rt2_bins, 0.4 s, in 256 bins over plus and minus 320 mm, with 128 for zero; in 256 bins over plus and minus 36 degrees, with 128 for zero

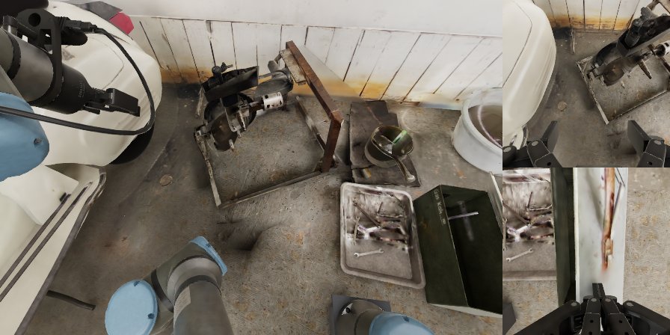R 215 -687 299, 0 0 -100, -11 -99 0, 1. L 372 340 617, 49 2 -87, 0 -100 -2, 88. Camera 73 0 939, 49 10 -87, 11 -99 -5

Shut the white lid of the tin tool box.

0 129 135 122 128 128 128 254 128 128 128 128 128 128 0
